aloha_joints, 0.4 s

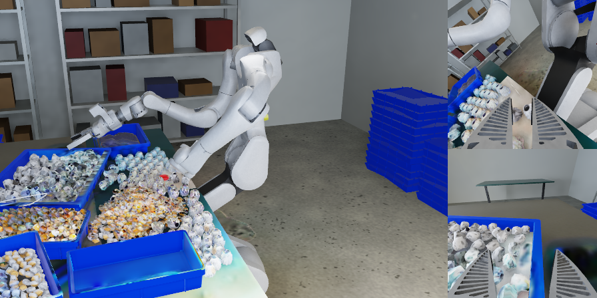R joints -68 1 0 -101 1 -54 0, 514 -217 118, 89 2 -46, 1 -100 -3, 119. L joints 2 84 128 -107 -3 -51 -22, 25 83 81, -10 -87 -48, -74 38 -55, 38. Base. Camera 166 1863 816, -15 -93 -34, -99 16 0
[0.034, 1.460, 2.229, -1.864, -0.049, -0.883, -0.391, 0.32, -1.184, 0.017, 0.004, -1.760, 0.015, -0.950, 0.002, 0.99, 0.000, 0.000, 0.000]

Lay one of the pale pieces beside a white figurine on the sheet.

[-0.296, 1.496, 2.306, -2.143, -0.019, -0.591, -0.760, 0.23, -1.184, 0.017, 0.004, -1.760, 0.015, -0.950, 0.002, 0.99, 0.000, 0.000, 0.000]
